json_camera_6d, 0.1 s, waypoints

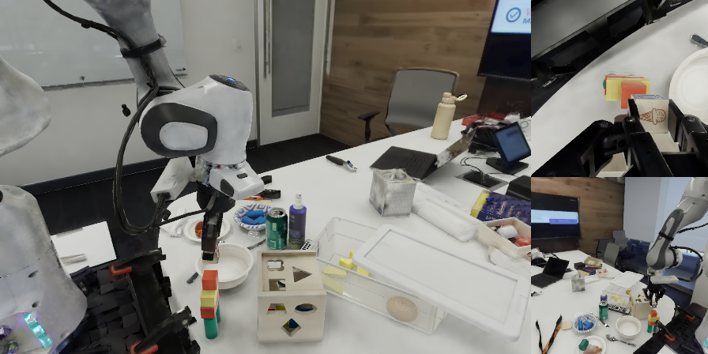R -116 150 667, -18 88 44, -2 -45 89, 29. Camera 636, -1 -90 -44
{"arm": {"position": [-0.116, 0.150, 0.667], "rotation": [-0.983, -0.156, -0.099, -0.019, -0.447, 0.894], "gripper": 0.029}}

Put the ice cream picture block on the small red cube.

{"arm": {"position": [-0.120, 0.167, 0.663], "rotation": [-0.981, -0.166, -0.100, -0.017, -0.442, 0.897], "gripper": 0.000}}
